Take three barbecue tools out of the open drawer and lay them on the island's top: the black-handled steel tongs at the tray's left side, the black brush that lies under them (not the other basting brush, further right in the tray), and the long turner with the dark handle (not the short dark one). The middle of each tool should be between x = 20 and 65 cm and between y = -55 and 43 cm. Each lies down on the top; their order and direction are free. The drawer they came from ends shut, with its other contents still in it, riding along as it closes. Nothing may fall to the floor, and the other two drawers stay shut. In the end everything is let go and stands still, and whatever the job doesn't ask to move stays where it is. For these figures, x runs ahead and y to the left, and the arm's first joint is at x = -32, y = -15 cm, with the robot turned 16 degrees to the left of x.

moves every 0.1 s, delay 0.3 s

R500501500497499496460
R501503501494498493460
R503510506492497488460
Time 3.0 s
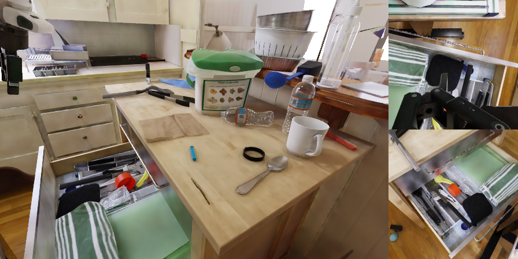C528 R378543378470595494431483570088e329450288

R506516511490497484470
R510524521496499484479
R512529529502501485489
R514532533507503487500
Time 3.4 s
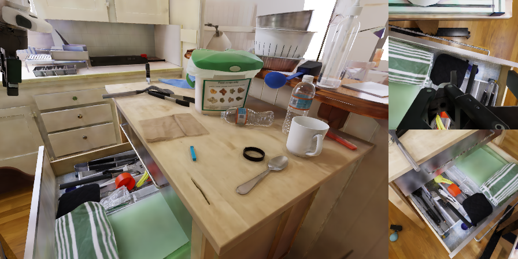C528 R378545379478597488428492569057e329449290

R510524523506503490500
R509523524507503490500
R510523529509503489500
R510525534510503488500
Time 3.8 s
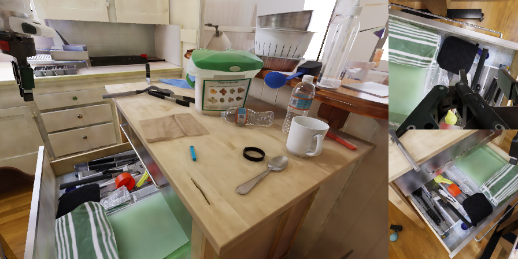C528 R381554388491599492428499569046e330447295

R509528536511503488500
R509530537511503489500
R509532537511503489500
R507525527507503493500
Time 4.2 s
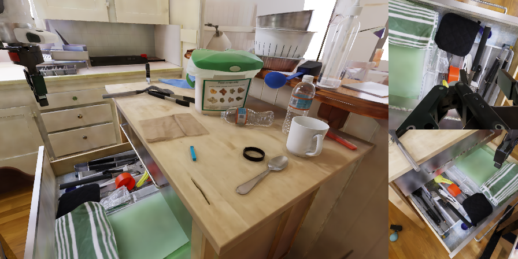C528 R385560397503600503429500571046e332445299

R507528524504503494500
R510532524503504495500
R511537527503504495500
R508532522502504497500
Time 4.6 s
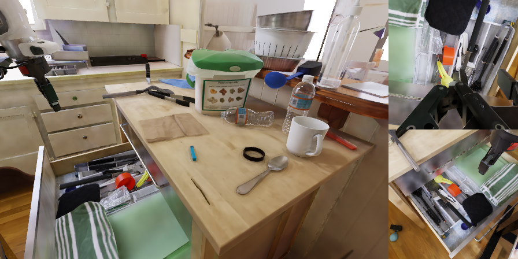C528 R386568406512599512431499572046e336443309

R505536519500504501500
R504539519498504503500
R504544521497504504500
R502536519498503505500
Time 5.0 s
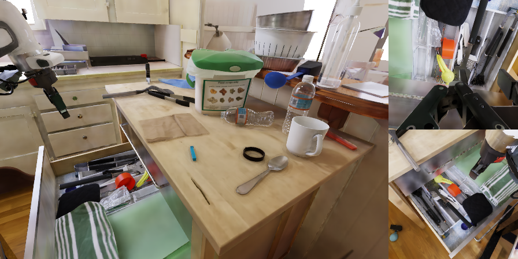C528 R388578411517597514433501574046e342441322

R500539520499504507500
R499541520499504507500
R499546520498505507500
R499539518499504507500
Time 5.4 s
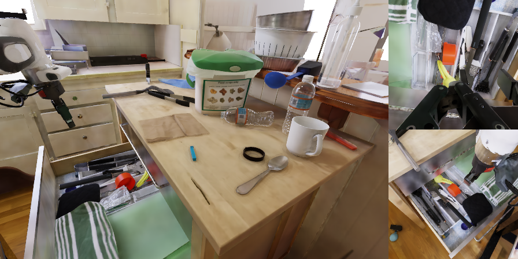C528 R389589414516598510435502576046e355441335

R501542519499505506500
R502544520500504504500
R502547521500504502500
R501539519500503501500
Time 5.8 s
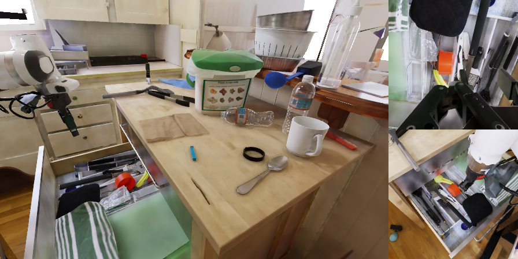C528 R388600417511599508437501577046e372446345

R501541520500504501500
R503542522501504500500
R504546523501504499500
R503538519501503499500
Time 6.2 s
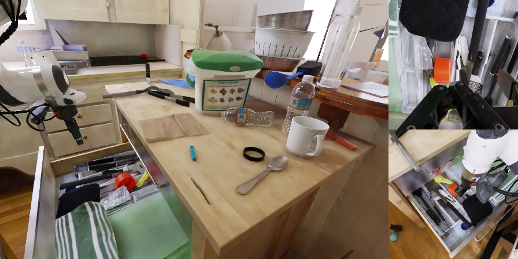C528 R388612420510599507439500579046e383454355

R503541519
R503543519501503500500
R504548520501503501500e517543534
R503540517e514537527
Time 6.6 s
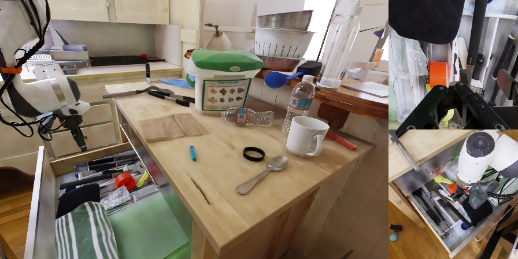C528 R388623424510599506442501581046e388463366

R503542516501502501500
R505542514501502501500
R505540514
R504537514501502500500
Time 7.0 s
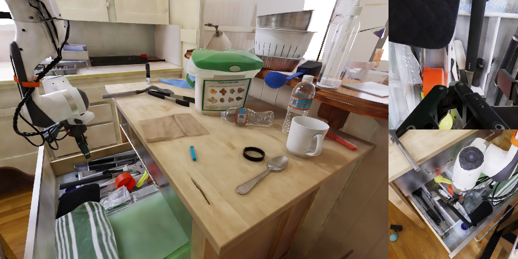C528 R388635427510599505444501583046e392472373

R503529512
R503524511
R503519510
R504516508
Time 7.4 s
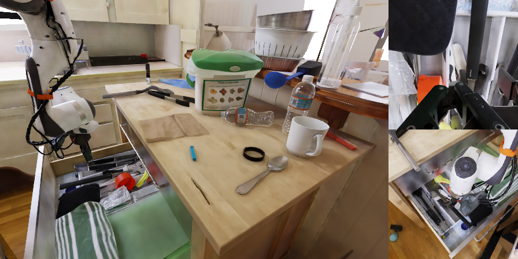C528 R389645428509600505445501584046e394481379

R504514507
R504513507
R504512507
R503512507
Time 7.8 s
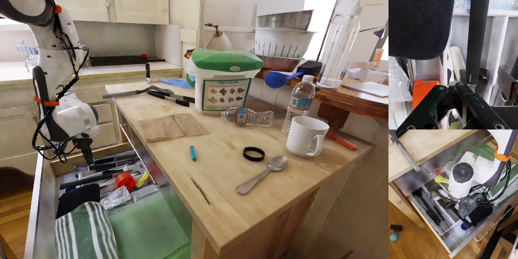C528 R389650429509599505446501584046e395486381

R503511506
R503508506
R503505505
R503503505
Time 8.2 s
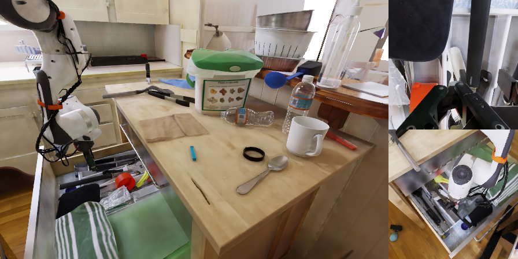C528 R389653430509599505446501584046e396489383

R502501505
R502500505
R502500504
R502500503
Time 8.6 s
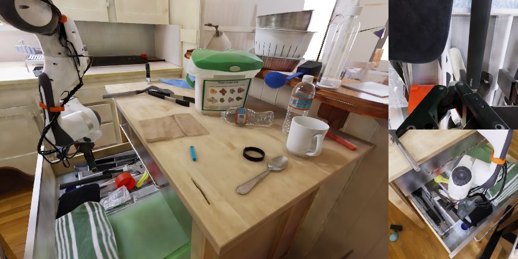C528 R389654430509599505446501584046e396490383

R501501502
hold
hold
hold
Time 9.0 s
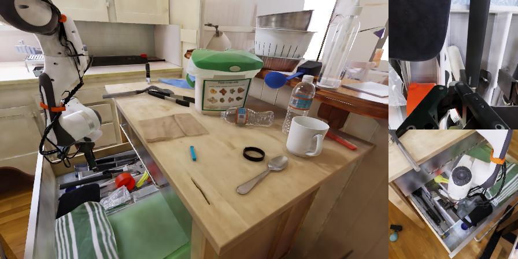C528 R390654431510599506446500584046e395491384

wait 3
R503510500500501501500
R505520499
R505529500
R504533500500502501500
R502527502
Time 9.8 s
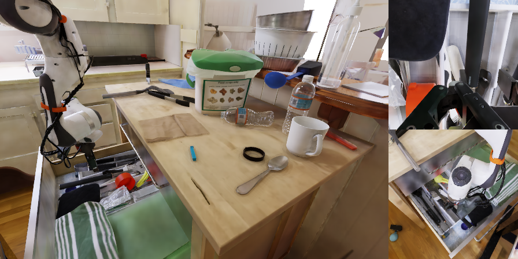C528 R391656431510599506446500584046e395493385

R501524503
R501520505
R502517505
R501513504
